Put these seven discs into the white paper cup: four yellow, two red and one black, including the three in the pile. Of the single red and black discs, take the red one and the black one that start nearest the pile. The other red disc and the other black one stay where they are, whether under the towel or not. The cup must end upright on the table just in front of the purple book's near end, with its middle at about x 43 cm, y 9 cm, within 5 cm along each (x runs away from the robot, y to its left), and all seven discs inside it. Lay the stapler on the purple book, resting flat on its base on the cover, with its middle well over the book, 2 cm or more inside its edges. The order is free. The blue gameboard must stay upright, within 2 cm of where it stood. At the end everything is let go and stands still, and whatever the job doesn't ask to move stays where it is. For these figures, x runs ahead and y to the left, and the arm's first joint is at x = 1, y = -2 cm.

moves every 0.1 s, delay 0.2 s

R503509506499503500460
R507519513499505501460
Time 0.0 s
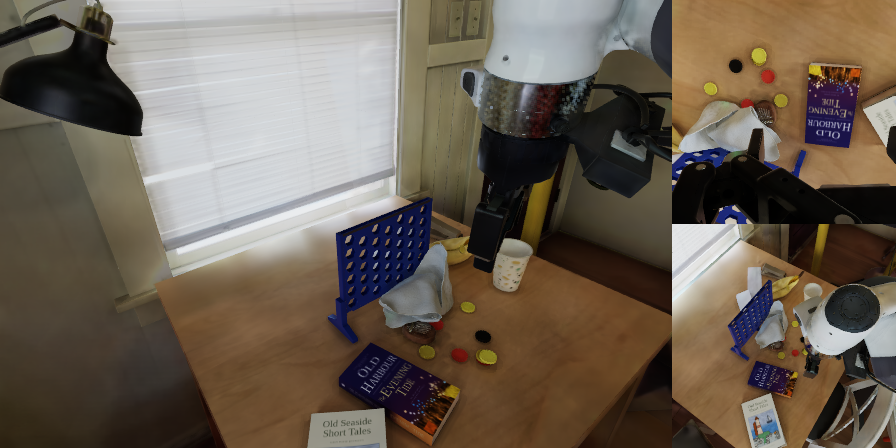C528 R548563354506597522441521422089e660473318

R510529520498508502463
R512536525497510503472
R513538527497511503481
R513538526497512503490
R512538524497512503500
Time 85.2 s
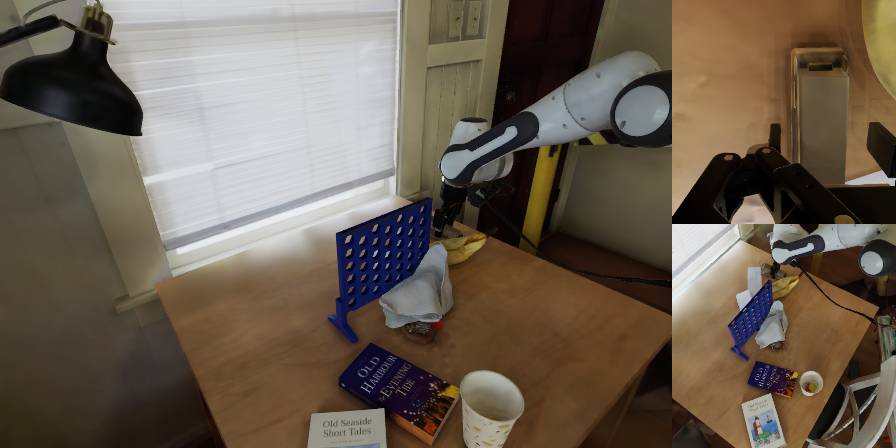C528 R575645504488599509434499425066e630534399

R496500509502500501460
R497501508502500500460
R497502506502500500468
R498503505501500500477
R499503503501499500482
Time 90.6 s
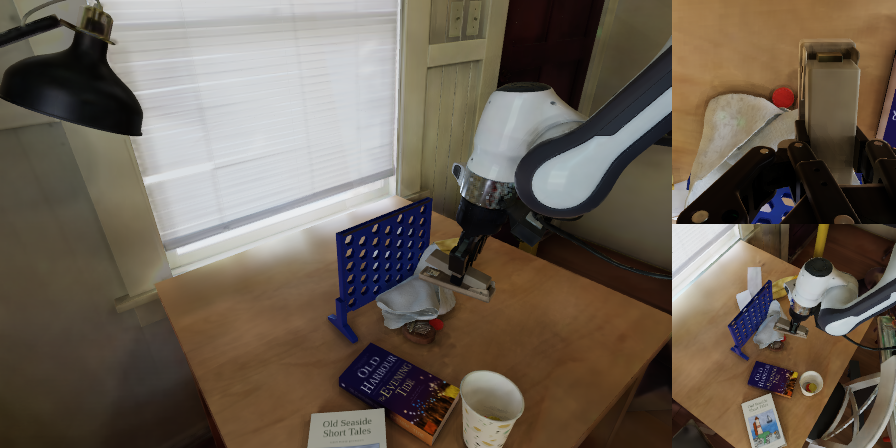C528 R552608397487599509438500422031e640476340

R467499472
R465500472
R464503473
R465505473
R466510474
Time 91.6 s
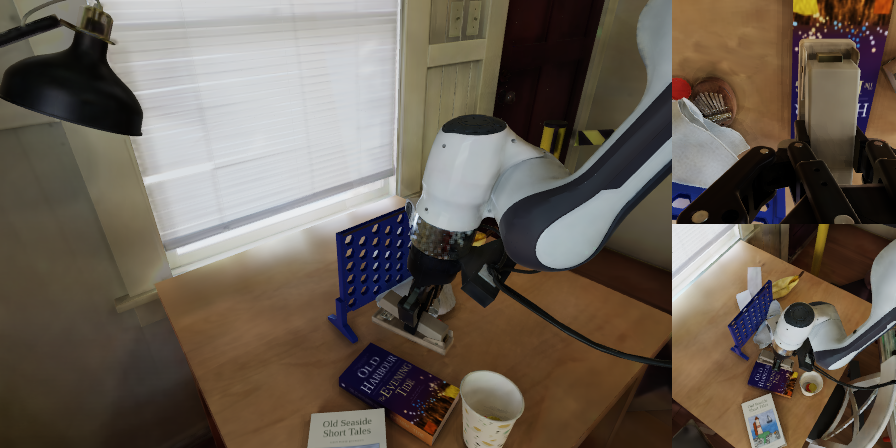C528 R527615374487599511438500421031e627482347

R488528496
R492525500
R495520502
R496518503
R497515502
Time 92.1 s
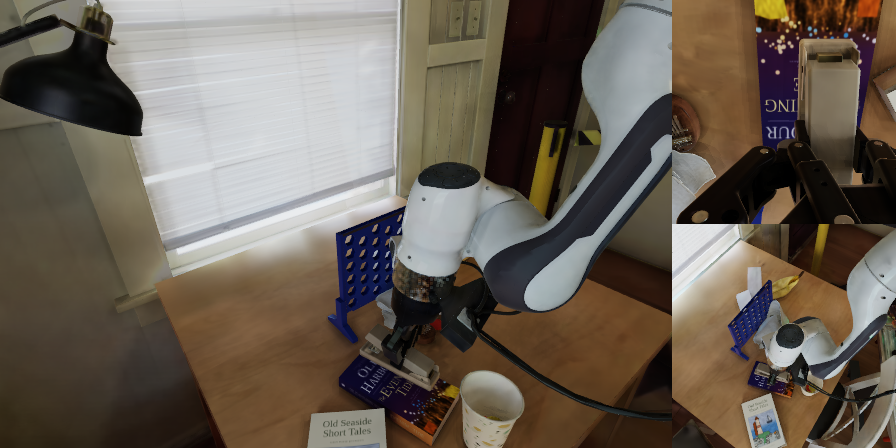C528 R522629370488599509438500422031e618489352

R498508502
R499505502
R500503503
R501503504
R501503504
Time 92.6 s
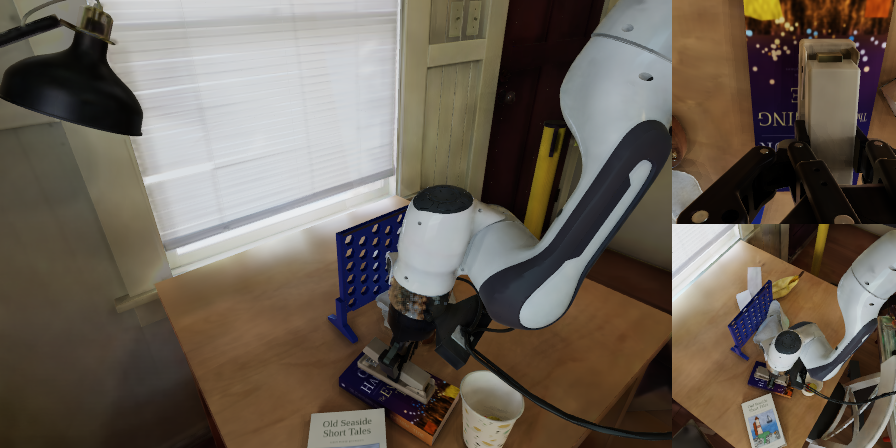C528 R521635369488599509438500422031e613493354

R501504503
R501504503
R501501503
R501499503
R501499503
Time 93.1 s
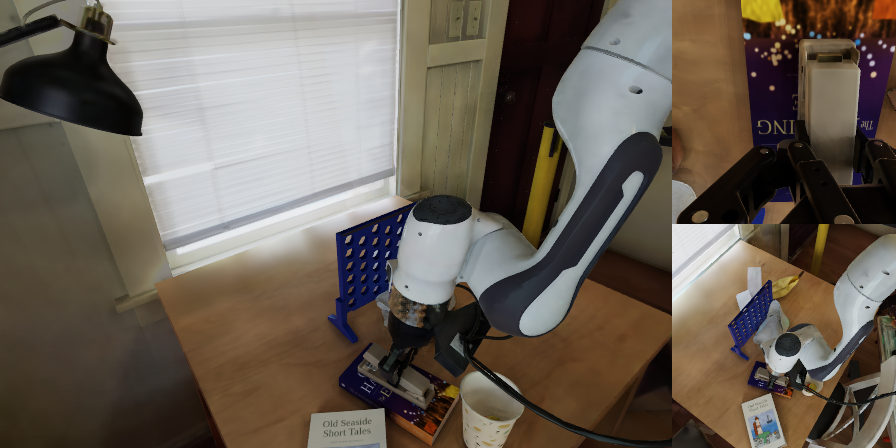C528 R521638370487599510438500422031e612494355

R501499503
R502499503
R502499503
R502499503
R503499502
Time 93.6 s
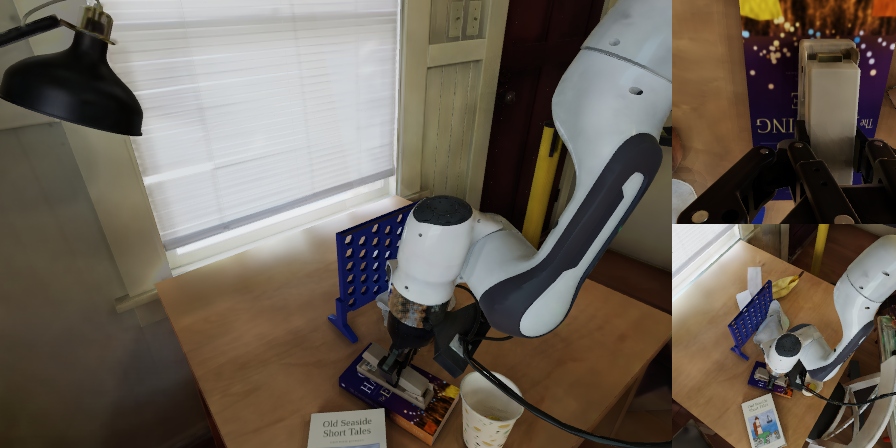C528 R521638370487599510437500422031e612494354

R503498502
R504498502
R504498502
R504498502500500500533
R504498502500500500533
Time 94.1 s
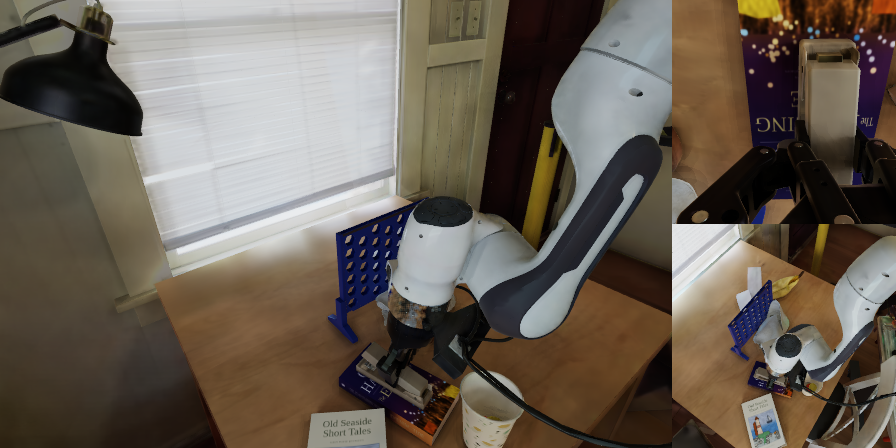C528 R520638370487599511437500422031e611494354

R504485502500500500532
R504473501500500500524
R503451499500500500515
R505432498500500499507
R513421490498499495524
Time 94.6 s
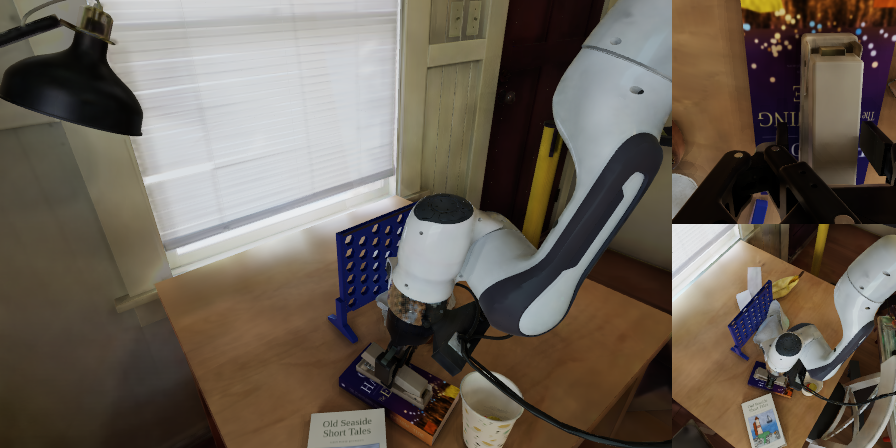C528 R519635371485598511436499423064e614492353

R521417482496499492525
R529422471494498489523
R533428464492498487514
R531443467492498488505
R526455472493498490500
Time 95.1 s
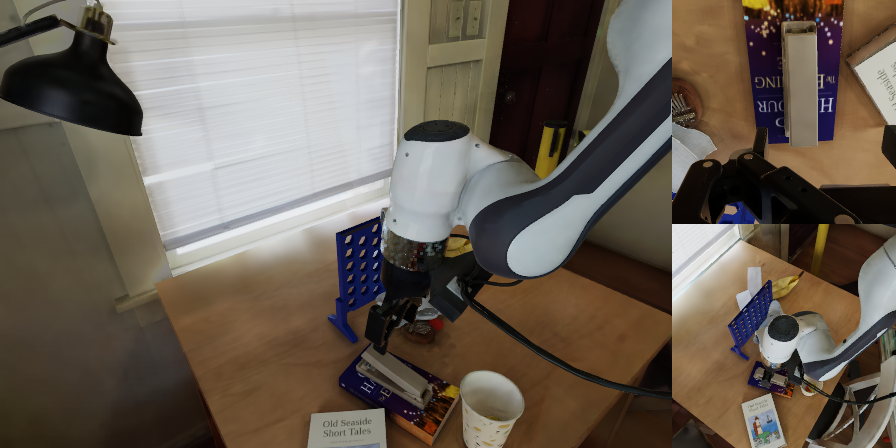C528 R521608366492599507435500424089e625483345

R520473482494498493500
R515486489495498496500
R512494493496498497500
R510497494496498497500
R510497493497498497500
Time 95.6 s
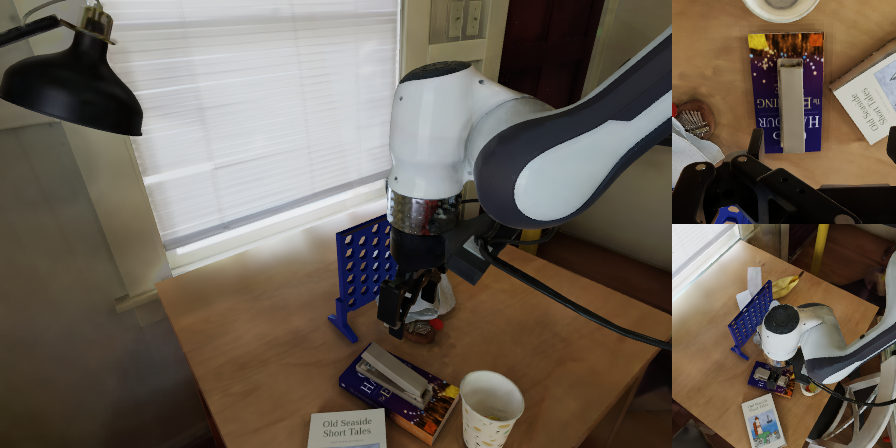C528 R525598361498600503436501424089e631479339

R509497491497498498500
R507496493498498499500
R505496496
R505496499
R504498500
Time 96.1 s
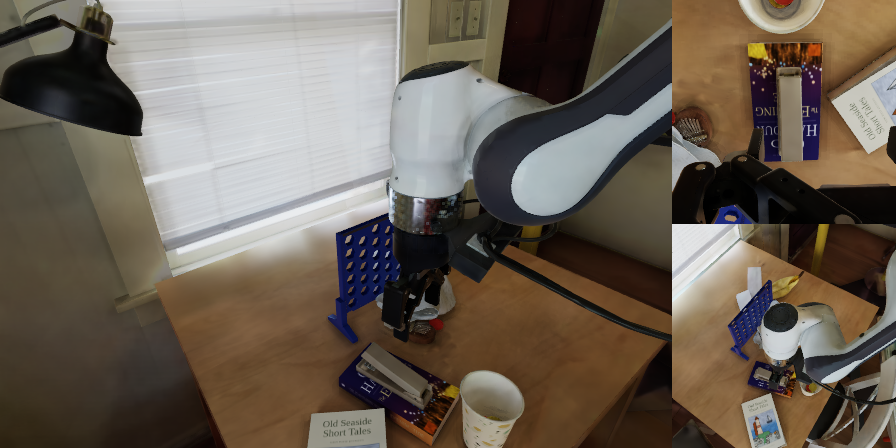C528 R526598359500600500437500422089e631478338

R503500500
R502501500
hold
hold
hold
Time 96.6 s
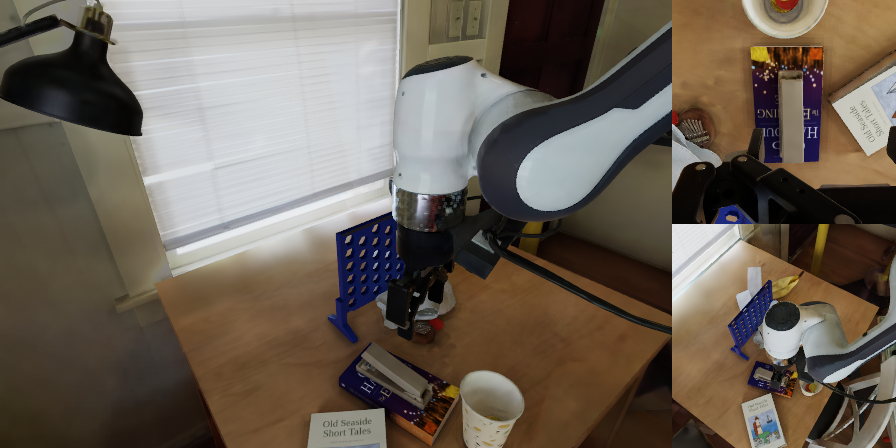C528 R528597359500600500437500422089e632478338

hold
hold
hold
hold
hold
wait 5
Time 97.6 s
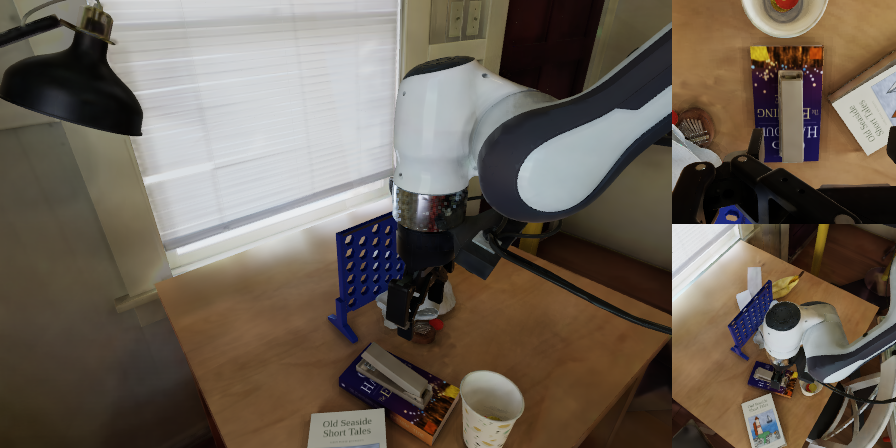C528 R527597359500600500437500422089e632478338

hold
hold
hold
hold
hold
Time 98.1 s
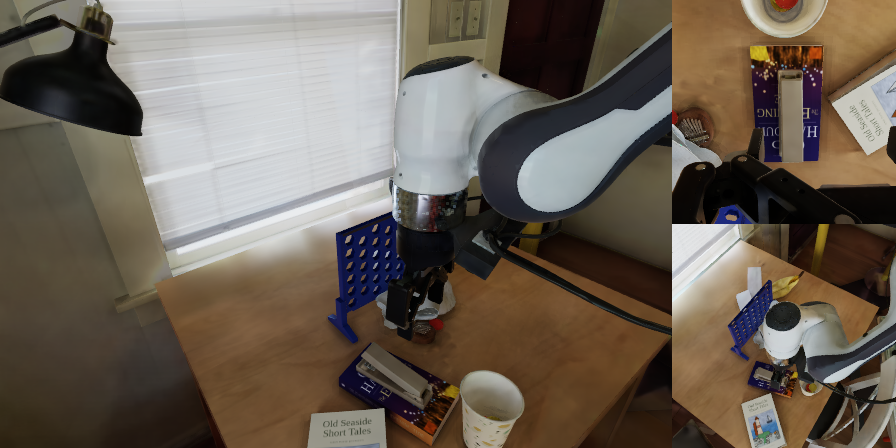C528 R527597359500600500437500422089e632478338

done
